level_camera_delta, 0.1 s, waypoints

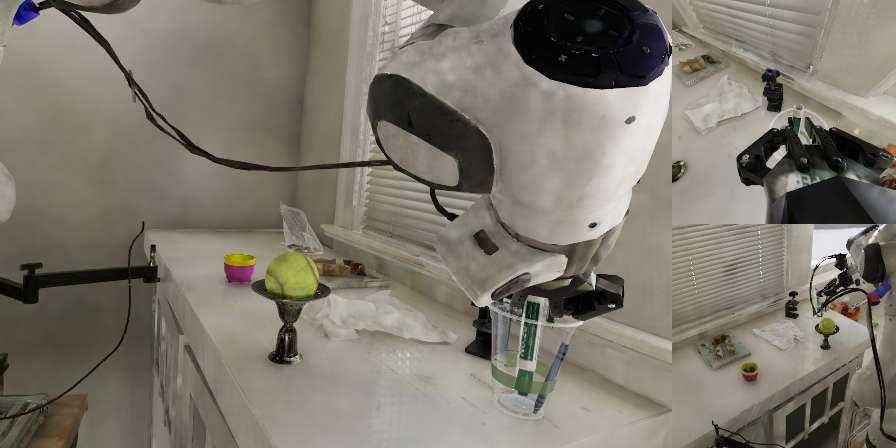R 228 140 472, 33 62 71, 91 1 -42, 27. Camera 241, 1 13 99, 100 -9 0

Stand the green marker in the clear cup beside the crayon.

R499496498500500500501
